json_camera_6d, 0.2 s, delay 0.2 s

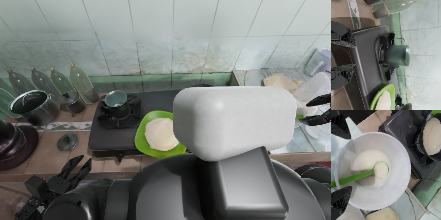R 565 15 680, -33 25 91, 65 -64 41, 92. L -337 208 692, 28 -53 80, 95 25 -18, 34. Camera 908, 0 -59 -81
{"right": {"position": [0.565, 0.015, 0.680], "rotation": [-0.687, -0.725, -0.050, 0.649, -0.644, 0.406], "gripper": 0.092}, "left": {"position": [-0.337, 0.208, 0.692], "rotation": [0.102, -0.810, -0.578, 0.953, 0.246, -0.176], "gripper": 0.034}}

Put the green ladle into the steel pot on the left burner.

{"right": {"position": [0.583, 0.004, 0.729], "rotation": [-0.825, -0.557, 0.095, 0.525, -0.694, 0.493], "gripper": 0.092}, "left": {"position": [-0.337, 0.208, 0.692], "rotation": [0.102, -0.809, -0.578, 0.953, 0.246, -0.177], "gripper": 0.035}}
